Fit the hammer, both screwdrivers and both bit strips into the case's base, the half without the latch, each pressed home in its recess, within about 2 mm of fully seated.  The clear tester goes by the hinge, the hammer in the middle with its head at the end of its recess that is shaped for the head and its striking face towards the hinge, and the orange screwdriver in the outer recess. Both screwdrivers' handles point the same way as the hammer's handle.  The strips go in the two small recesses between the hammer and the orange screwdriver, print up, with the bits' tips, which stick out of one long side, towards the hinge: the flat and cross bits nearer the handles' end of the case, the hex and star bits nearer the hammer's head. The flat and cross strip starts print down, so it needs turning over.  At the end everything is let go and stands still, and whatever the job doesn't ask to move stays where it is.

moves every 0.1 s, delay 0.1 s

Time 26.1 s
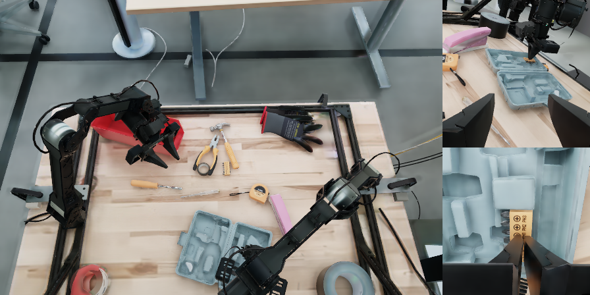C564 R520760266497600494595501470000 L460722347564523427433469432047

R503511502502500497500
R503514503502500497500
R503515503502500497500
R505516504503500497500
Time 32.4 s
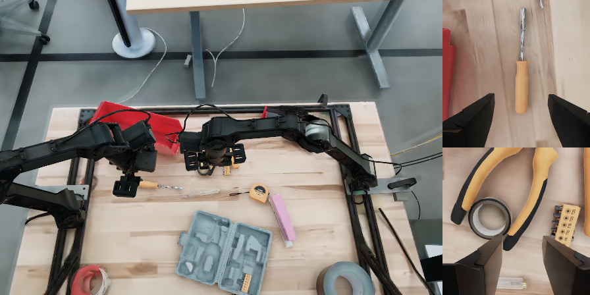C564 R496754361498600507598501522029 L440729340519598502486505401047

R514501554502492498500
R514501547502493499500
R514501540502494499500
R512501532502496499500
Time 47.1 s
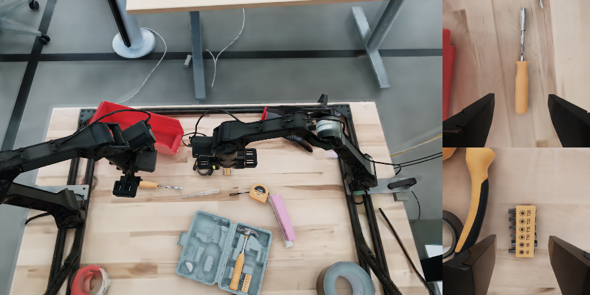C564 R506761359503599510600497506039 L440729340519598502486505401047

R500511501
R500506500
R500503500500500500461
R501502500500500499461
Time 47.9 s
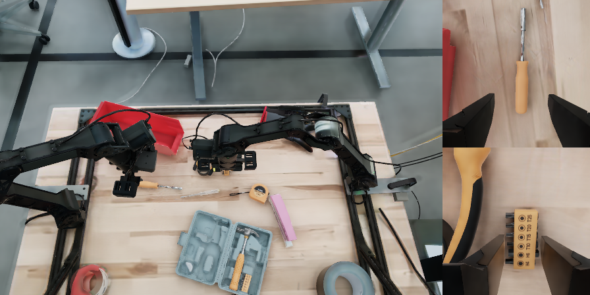C564 R506763359502599510600497506026 L440729340519598502486505401047

R501483499
R500477499
R500476499
R500486499
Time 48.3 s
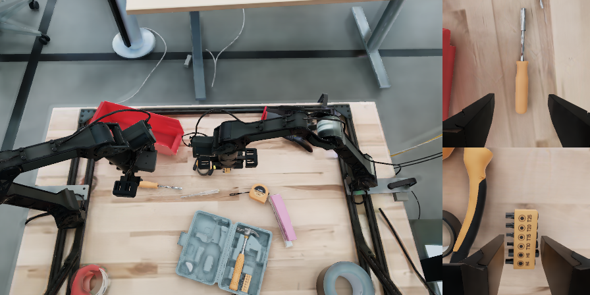C564 R507757359503599510600496506026 L440729340519598502486505401047

R500495500
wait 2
R499500496
R498500486500502500490
R497500472499503500490
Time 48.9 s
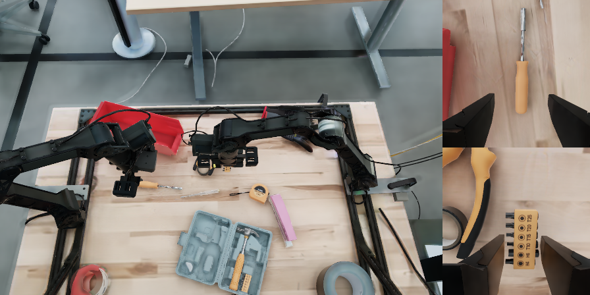C564 R506755358503599510600497506026 L440729340519598502486505401047

R498499459499505500490
R499499448499506500490
R502498440498507500490
R506498434498508500490
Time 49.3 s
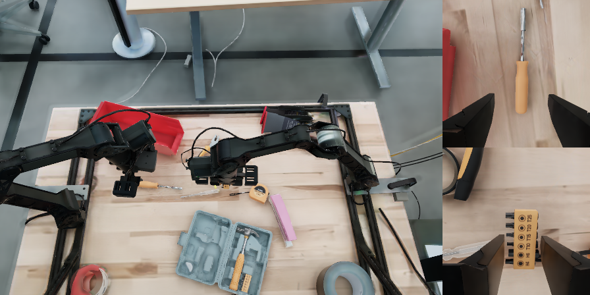C564 R506754341504599509600497499026 L440729340519598502486505401047

R511499430498508500490
R516499429499508499490
R520499431499509499490
R523498436499509500490
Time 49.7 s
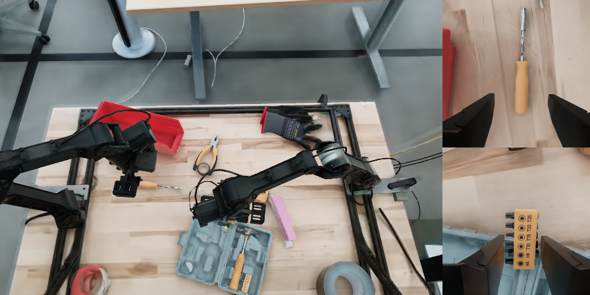C564 R511754312504600508599497488026 L440729340519598502486505401047

R525498442499508500490
R525499450500507499490
R523499460500505499490
R519499470500504499490
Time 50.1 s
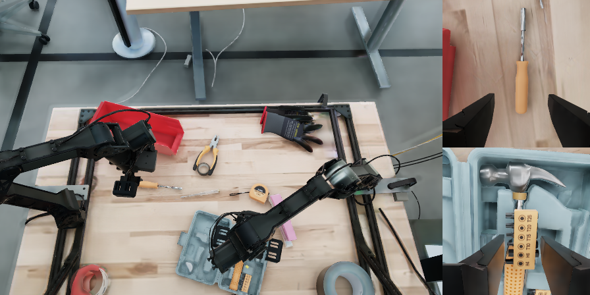C564 R522753288506600507597496476026 L440729340519598502486505401047

R511500483
R504500493
hold
hold
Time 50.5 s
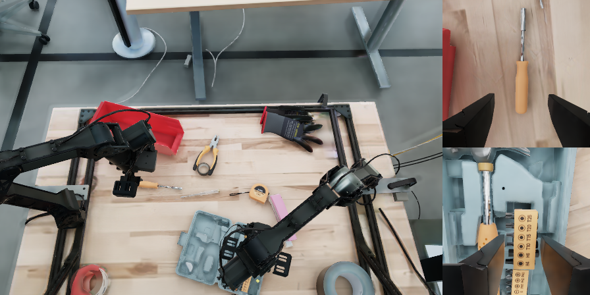C564 R525753283506600507597496475026 L440729340519598502486505401047

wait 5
R500505501
R501511502
R502513501
R500509500
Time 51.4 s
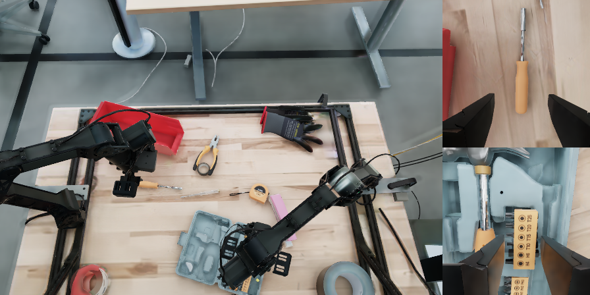C564 R525756284507600507597495474026 L440729340519598502486505401047

R500507500
R500508501
R500505501501500500514
R500503501501500500505
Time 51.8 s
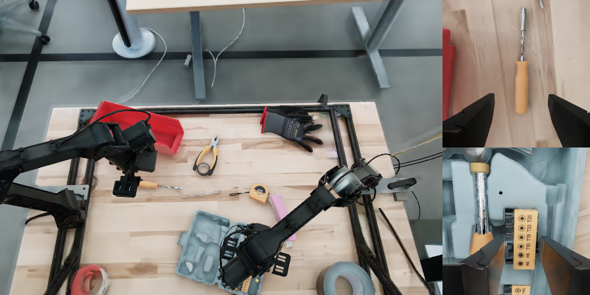C564 R525758284507600507597495475027 L440729340519598502486505401047

R501502500
hold
hold
hold
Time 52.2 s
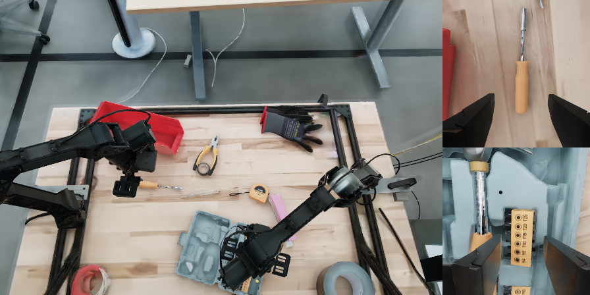C564 R525759284506600508597496475031 L440729340519598502486505401047

hold
R501495500
R500491501
R499491500494500502469
R500493500489500503469
R499497499492500503481
R500499499497500501500
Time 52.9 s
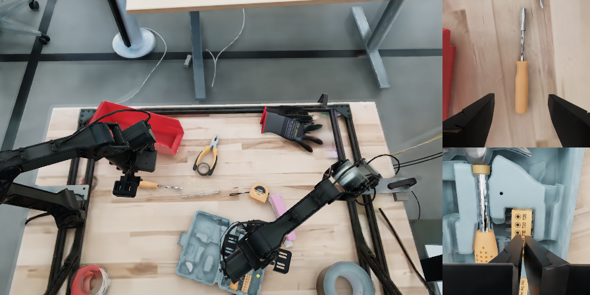C564 R525756284504600499597496475000 L440729340519598502486505401047

hold
hold
hold
hold
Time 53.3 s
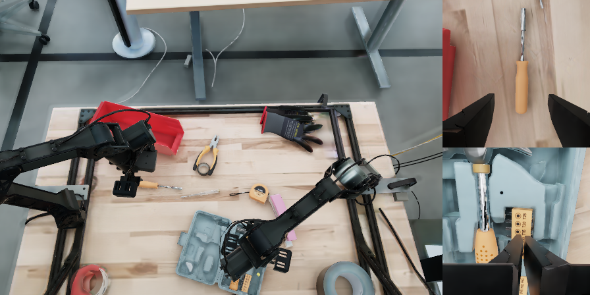C564 R525756284504600499597496475000 L440729340519598502486505401047

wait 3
R500505499
R499509498
R500510499
R501510499
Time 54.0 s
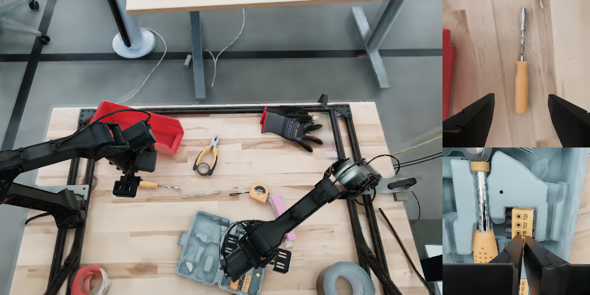C564 R525758284504600498597496475000 L440729340519598502486505401047

R501510501
R502511502502500498500
R502511502502500497500
R503510502502500497500
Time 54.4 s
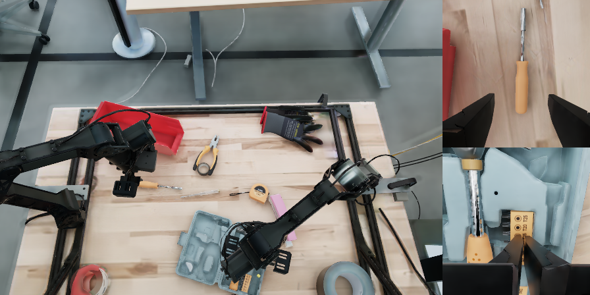C564 R526760284504600499597495475000 L440729340519598502486505401047

R503512503502500498500
R504513503502500497500
R504514503502500496500
R504514503502500497500
R501505501501500500500
R499496500500500502500
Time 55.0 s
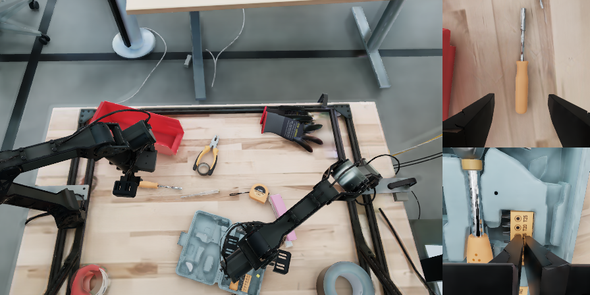C564 R526760284505600498597495475000 L440729340519598502486505401047

R498490499499500502500
R498487499499500502500
R496480499499497501500
R494473498500493501500
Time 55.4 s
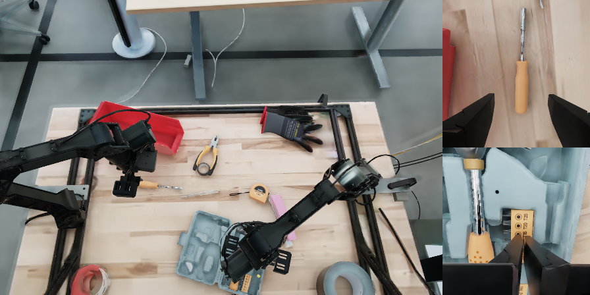C564 R525758283503600498597496475000 L440729340519598502486505401047

R494477499501488500500
R494483498501485500500
R496490498500490500531
R498495500500497500531
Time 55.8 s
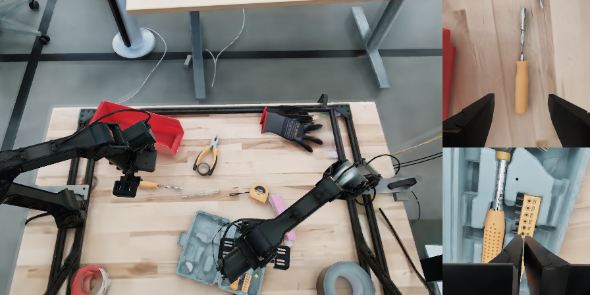C564 R523750283504600499600496491004 L440729340519598502486505401047

R499498500500501500524
R500499500500500500506
hold
hold
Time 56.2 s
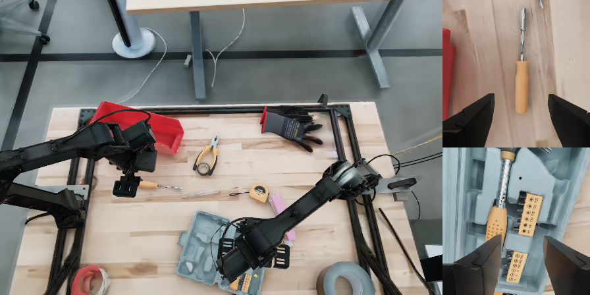C564 R522749283504600499600496492031 L440729340519598502486505401047

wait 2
R500500500
R498500501500498501500
R496501503499496500500
R495501504499494500500
R493501506499493500500
R492501507499491500500
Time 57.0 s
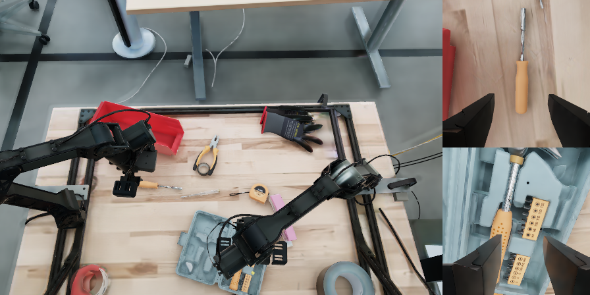C564 R521749285504600498600496498031 L440729340519598502486505401047

R490502508498489500500
R489502509498487501500
R488502511498486501500
R487502512498485501500
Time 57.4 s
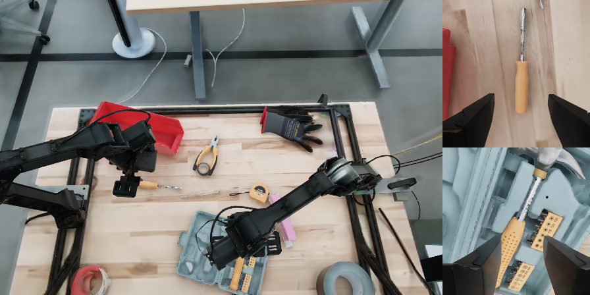C564 R516750289504600496599497516031 L440729340519598502486505401047

R487503514498484501500
R486503516498483502500
R485503516497482502500
R484502517497481503500
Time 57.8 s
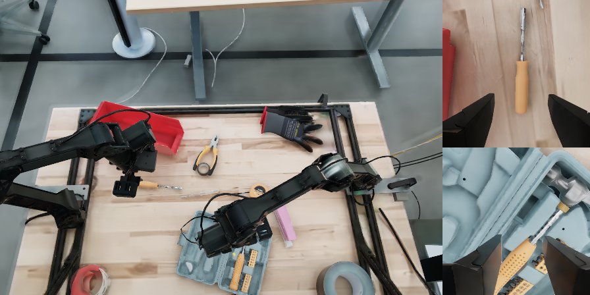C564 R510751296503600493592500539031 L440729340519598502486505401047

R485503518497480503500
R485503519497479504500
R485503520498479504500
R484503522498480504500
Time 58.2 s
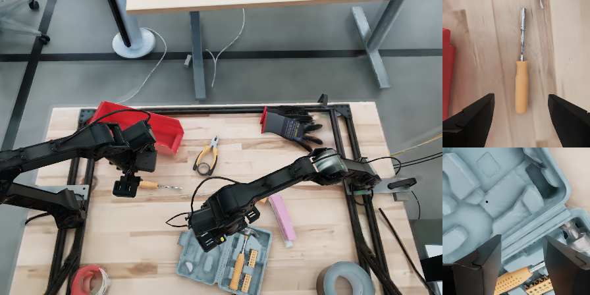C564 R504752303502599489580505560031 L440729340519598502486505401047

R485503522498479505500
R485502522498479505500
R486503523498479506500
R486503523498480506500
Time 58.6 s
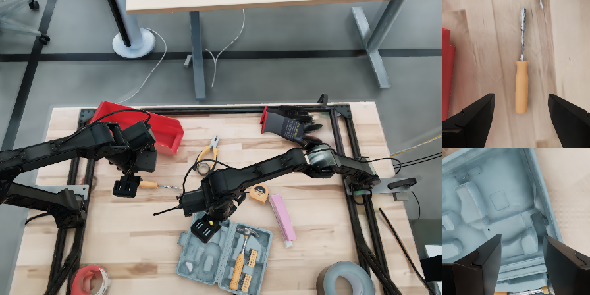C564 R497753312499599486558512580031 L440729340519598502486505401047

R487503523498480506500
R488502523499481506500
R489502523499481507500
R489502522499482507500
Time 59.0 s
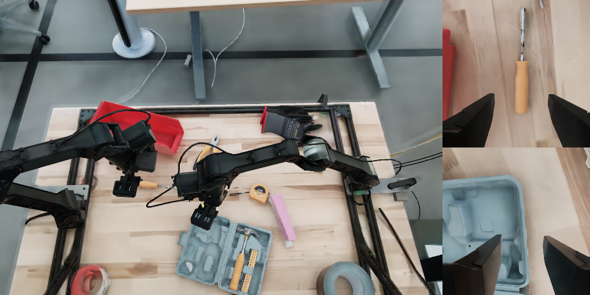C564 R491755322495598481530519593031 L440729340519598502486505401047

R490503522499483507500
R491503521500484506500
R492502520500484506500
R493502519500486506500
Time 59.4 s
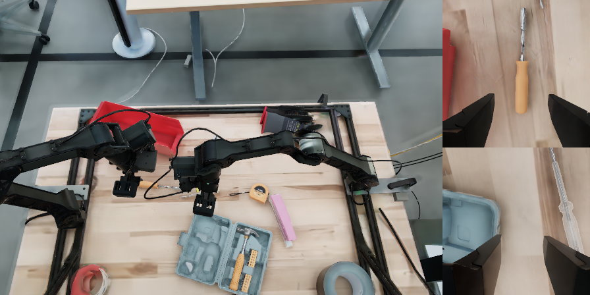C564 R486756331491597478506522597031 L440729340519598502486505401047

R494501518500487506500
R495502516500489505500
R496502514500490504500
R496501511501492504500
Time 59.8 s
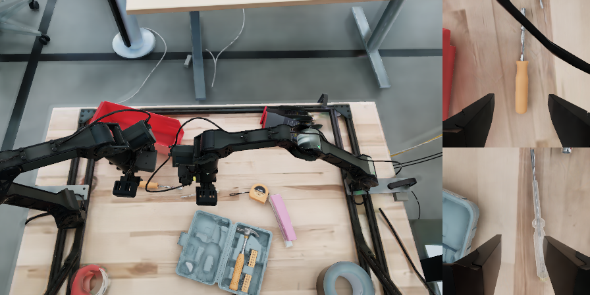C564 R484756337488596476490523597031 L440729340519598502486505401047

R497501509501494503500
R498502506500495502500
R498501504500497501500
hold
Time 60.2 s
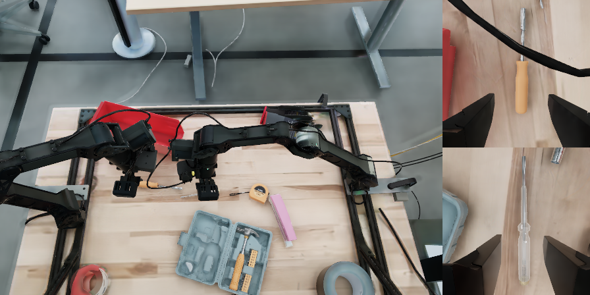C564 R482756340487596475481522596031 L440729340519598502486505401047

hold
hold
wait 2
R500508498500500500493
R499515494500499500493
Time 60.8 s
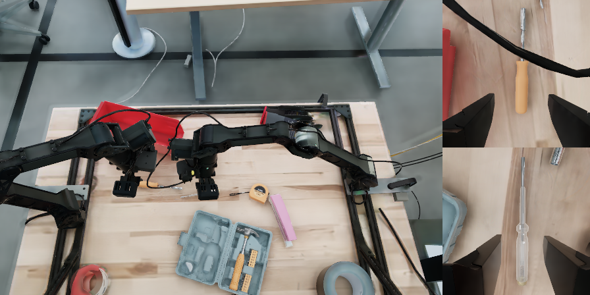C564 R482757340487596475481522596029 L440729340519598502486505401047

R499517495500499500495
R499515498
R500510499
R500506500
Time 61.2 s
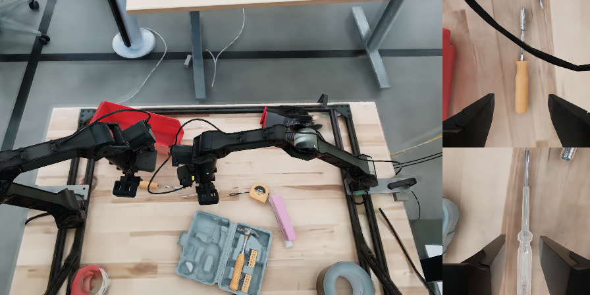C564 R482762338487596475480522595024 L440729340519598502486505401047

R500503500500500500476
R500501500500500500476
R500500500500500500488
R500500500500500500490
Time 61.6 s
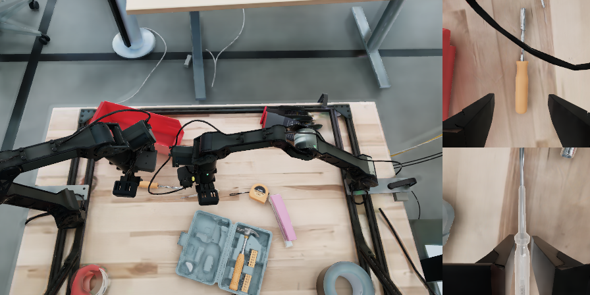C564 R482763338487596475480522595011 L440729340519598502486505401047

R500500500500500500490
R500500500500500500490
R501489501
R503476503
R504470505500505499490
R505470505499509498490
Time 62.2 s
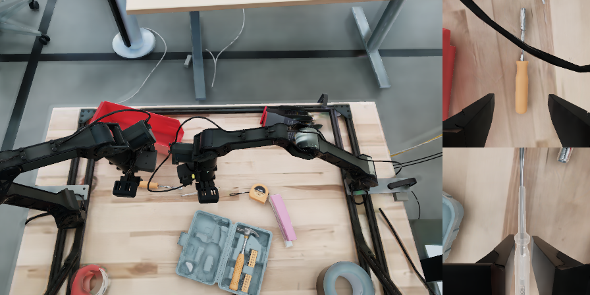C564 R483756339487596475481522596011 L440729340519598502486505401047

R504477504498513496490
R504482503497516495490
R504485502497517495490
R505485502497517495490
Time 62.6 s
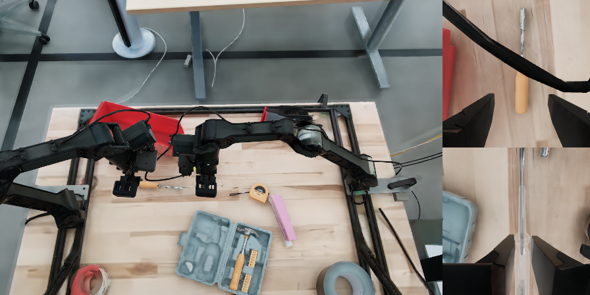C564 R485750340488596475500525597011 L440729340519598502486505401047

R503490501498510498490
R501496501499503499490
hold
hold
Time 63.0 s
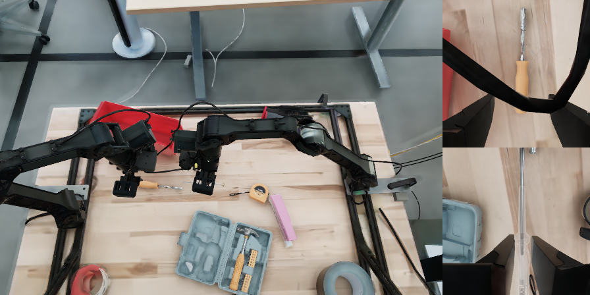C564 R486746341489596475513526596011 L440729340519598502486505401047

hold
hold
hold
hold
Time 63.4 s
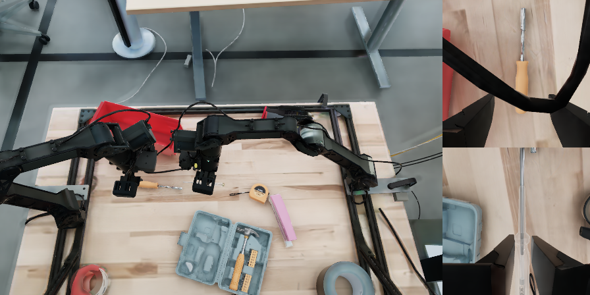C564 R486746341488596475513527596011 L440729340519598502486505401047

R500500499
R501501497501502500490
R501501495501504499490
R501502493501506497490
R501502492501507496490
R501503489501509496490
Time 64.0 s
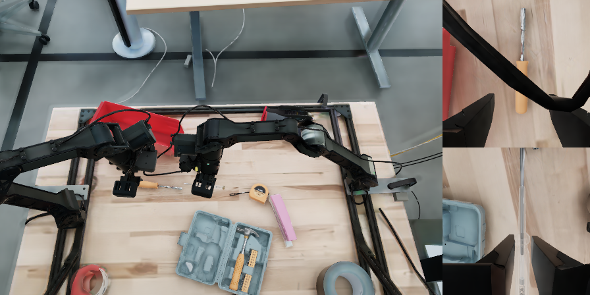C564 R487747339489597477518525595011 L440729340519598502486505401047

R502504486502510496490
R503505485502512495490
R503504484502513495490
R503504483503514495490
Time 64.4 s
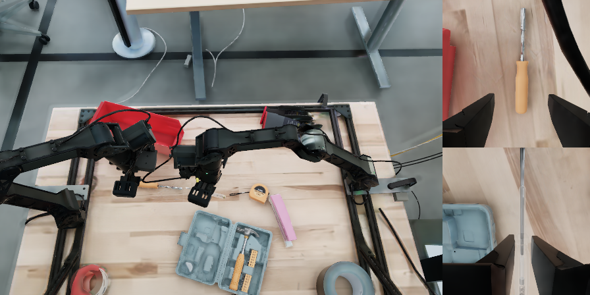C564 R488748333492598481533521592011 L440729340519598502486505401047

R503504482503516495490
R504504480504517495490
R505504479504518496490
R505505479504518496490
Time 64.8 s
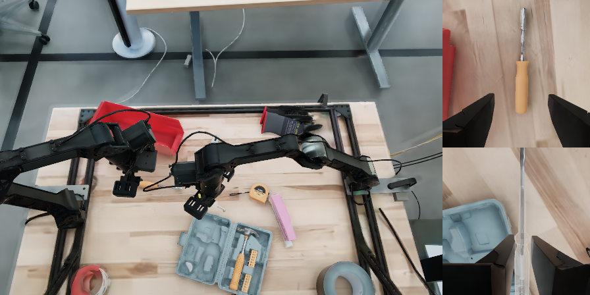C564 R491749325495599487554514583011 L440729340519598502486505401047

R506505478504519496490
R506505478504520497490
R507504477505520498490
R508505478505520499490
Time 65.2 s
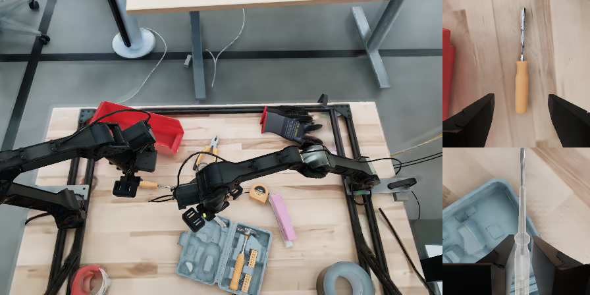C564 R494751316497600495575506566011 L440729340519598502486505401047

R507504478505520500490
R508504478504521500490
R508503477504521501490
R509503479504520502490
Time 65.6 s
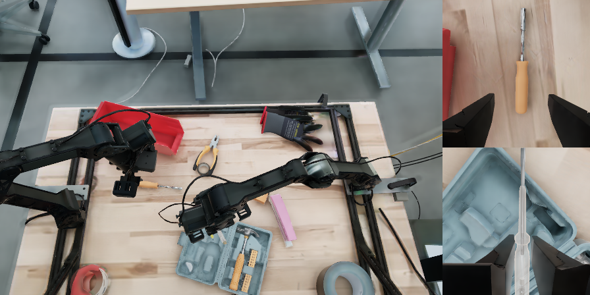C564 R498752307497600503590502543011 L440729340519598502486505401047

R509502479504520503490
R509503480504519503490
R508501481504519504490
R509502482503518504490
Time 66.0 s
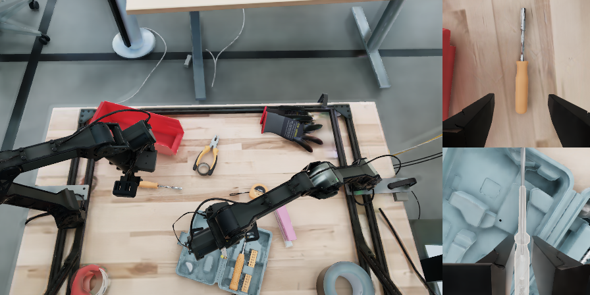C564 R502753297494599511599505515011 L440729340519598502486505401047

R509501482503517505490
R509501483502516505490
R507501485502515505490
R508502486501514505490
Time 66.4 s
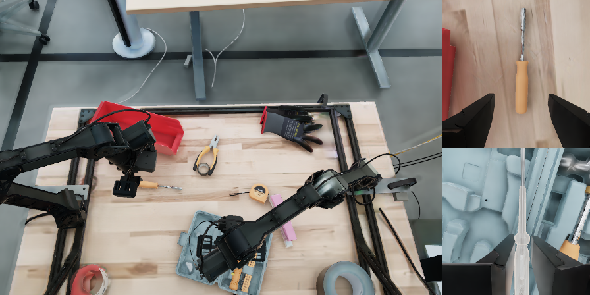C564 R506754289490598516599512493011 L440729340519598502486505401047

R507501488501513505490
R507500489501511505490
R505500490501509504490
R504500492501508503490
